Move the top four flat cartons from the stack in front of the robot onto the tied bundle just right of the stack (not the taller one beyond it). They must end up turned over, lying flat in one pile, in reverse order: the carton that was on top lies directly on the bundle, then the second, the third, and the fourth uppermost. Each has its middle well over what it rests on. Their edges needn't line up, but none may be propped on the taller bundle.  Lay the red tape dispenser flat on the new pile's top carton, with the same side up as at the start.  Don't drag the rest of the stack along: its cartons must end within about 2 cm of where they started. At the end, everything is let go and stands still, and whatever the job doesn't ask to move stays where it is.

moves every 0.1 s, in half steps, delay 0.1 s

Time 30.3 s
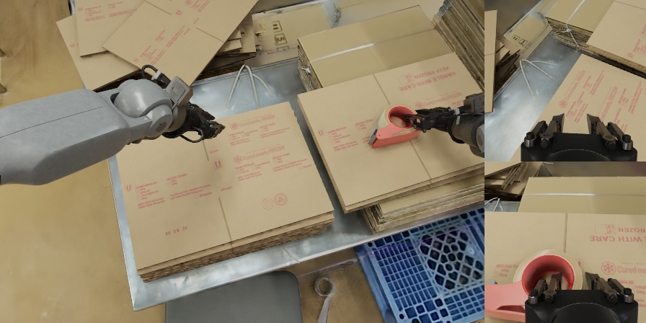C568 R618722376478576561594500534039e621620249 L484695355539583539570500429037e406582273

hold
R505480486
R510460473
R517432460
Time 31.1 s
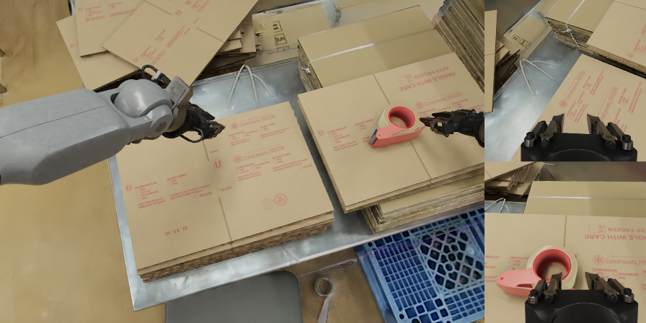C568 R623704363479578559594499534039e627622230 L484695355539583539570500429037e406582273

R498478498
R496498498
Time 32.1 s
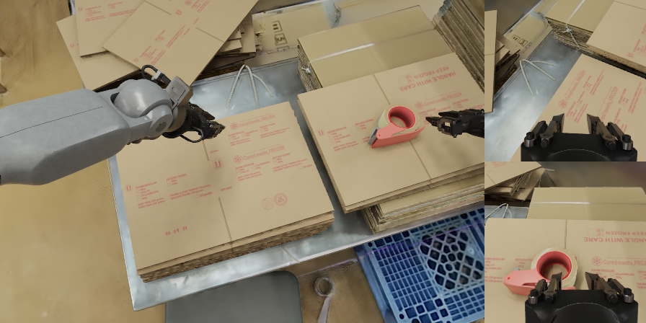C568 R623702362478576561594500534039e628623227 L484695355539583539570500429037e406582273

hold
hold
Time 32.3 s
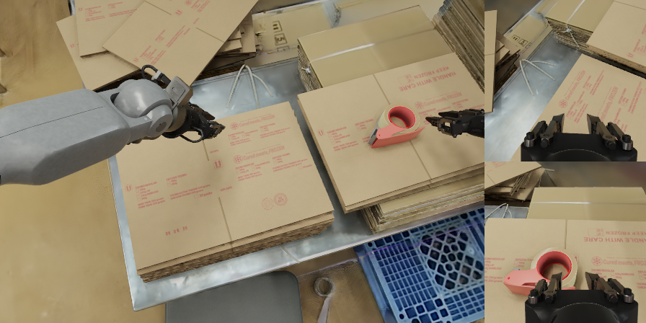C568 R623702362478576561594500534039e628623227 L484695355539583539570500429037e406582273

hold
hold
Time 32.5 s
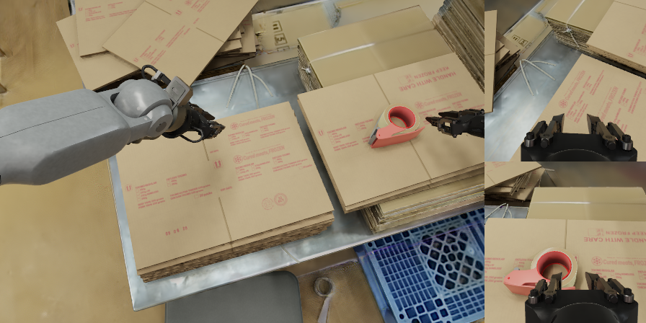C568 R623702362478576561594500534039e628623227 L484695355539583539570500429037e406582273

done
